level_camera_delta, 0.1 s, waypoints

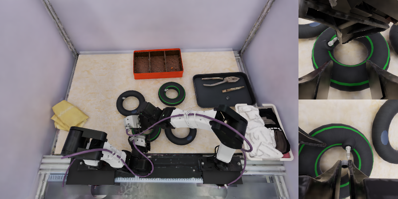R -70 899 344, -62 77 12, -16 -28 95, 12. L -66 917 297, 21 10 97, 98 0 -21, 57. Camera 979, -3 88 48, 100 4 0

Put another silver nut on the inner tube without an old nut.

R496498504504499501488 L502528490489508511499
